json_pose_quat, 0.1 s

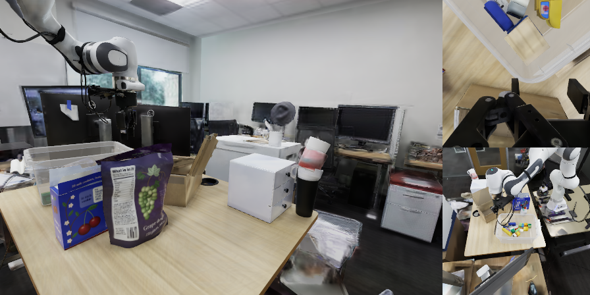R 590 172 204, -1 0 -100, 79 61 -1, 60. Camera 126 -591 351, 80 56 -21, 58 -82 4
{"arm": {"position": [0.590, 0.172, 0.204], "rotation": [0.002, -0.441, -0.897, 0.003], "gripper": 0.060}}

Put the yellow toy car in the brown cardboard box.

{"arm": {"position": [0.578, 0.205, 0.188], "rotation": [-0.007, -0.442, -0.897, 0.005], "gripper": 0.059}}
